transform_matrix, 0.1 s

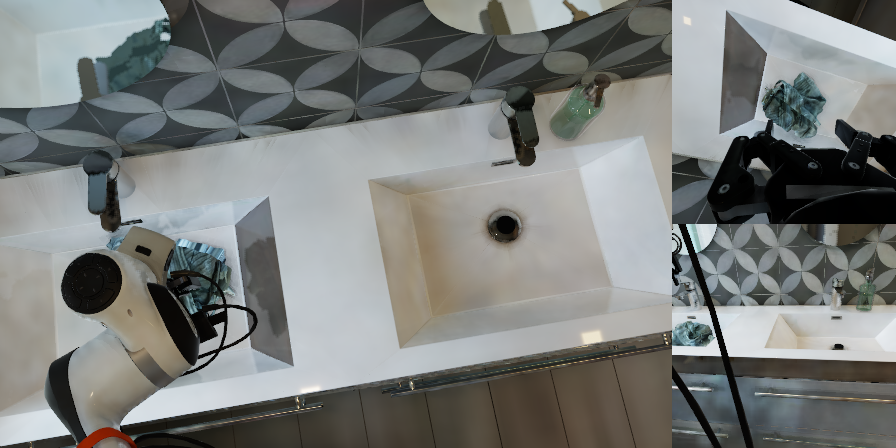R 412 372 297, 7 4 -100, -52 85 0, 88. Camera 294 74 1375, 25 3 -97, 12 -99 0
matrix: -0.849 -0.523 0.072 0.412 -0.522 0.852 0.041 0.372 -0.083 -0.003 -0.997 0.297; gripper: 0.088

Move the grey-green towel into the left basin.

matrix: -0.848 -0.525 0.071 0.413 -0.523 0.851 0.039 0.373 -0.081 -0.004 -0.997 0.296
